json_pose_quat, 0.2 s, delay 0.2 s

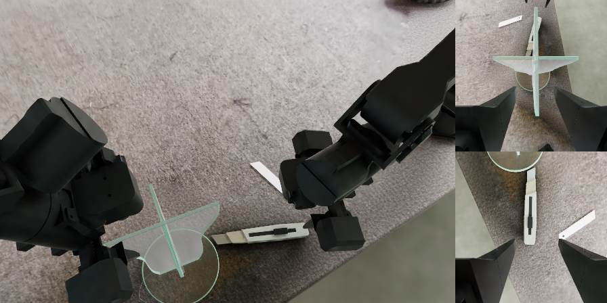R -29 -60 86, 12 28 -95, 93 -37 1, 59. L 18 203 204, -6 -42 -90, -99 13 0, 51. Camera -185 172 664, 46 -26 -85, -49 -87 0
{"right": {"position": [-0.029, -0.060, 0.086], "rotation": [0.081, -0.817, -0.555, -0.130], "gripper": 0.059}, "left": {"position": [0.018, 0.203, 0.204], "rotation": [0.165, 0.644, -0.734, 0.142], "gripper": 0.051}}

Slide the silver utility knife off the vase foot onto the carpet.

{"left": {"position": [0.016, 0.202, 0.221], "rotation": [0.162, 0.644, -0.734, 0.140], "gripper": 0.052}}
